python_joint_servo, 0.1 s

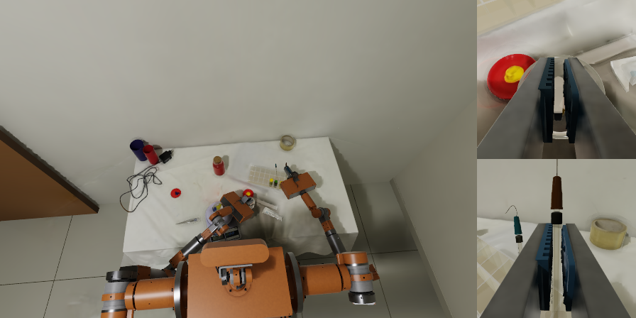R joints 105 -65 -107 -82 63 11 -34, 594 -301 112, 94 31 -14, 31 -95 -3, 6. L joints -95 -101 146 -96 5 56 -3, 459 -85 39, 48 -62 -63, -79 -61 -1, 6. Camera -94 -11 1376, 52 -2 -85, -8 -100 -2
right.servo_j([1.839, -1.139, -1.871, -1.434, 1.100, 0.183, -0.598])
right.gripper.move(0.006)
left.servo_j([-1.650, -1.761, 2.540, -1.675, 0.096, 0.984, -0.056])
left.gripper.move(0.006)

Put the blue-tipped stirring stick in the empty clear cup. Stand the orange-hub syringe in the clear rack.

right.servo_j([1.841, -1.130, -1.885, -1.433, 1.112, 0.167, -0.598])
right.gripper.move(0.001)
left.gripper.move(0.019)
